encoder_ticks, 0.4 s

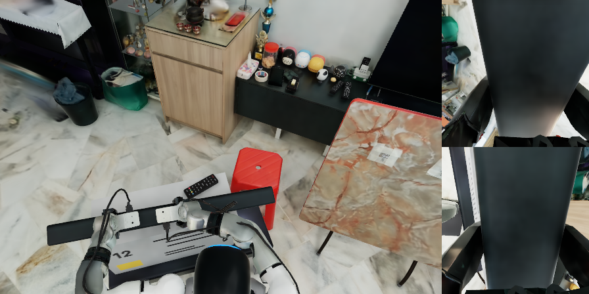R joints -97 12 75 40 30 50 35, 303 188 453, 36 39 -85, 84 26 47, 66. L joints -102 118 -114 -8 -8 14 -53, 236 395 467, 41 22 -89, -85 -25 -45, 66. Camera -144 6 1383, 63 4 -77, 8 -100 1
939,2180,2896,2502,2394,2618,2446,66,889,3387,749,1954,1957,2203,1444,66

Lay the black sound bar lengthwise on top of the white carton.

907,2234,2902,2583,2379,2594,2465,25,894,3406,725,1980,1941,2176,1493,26
